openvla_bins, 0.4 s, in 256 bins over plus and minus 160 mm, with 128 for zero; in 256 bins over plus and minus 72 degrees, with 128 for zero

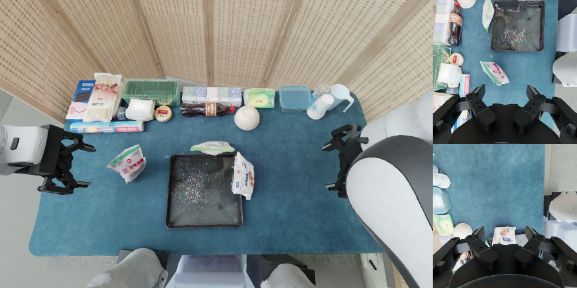R 269 56 437, -2 34 94, -11 94 -34, 85. L -340 61 490, 27 29 92, 6 95 -31, 85. Camera 744, 0 -36 -93

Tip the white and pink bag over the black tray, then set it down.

128 128 128 128 128 128 255 103 142 150 132 142 114 255
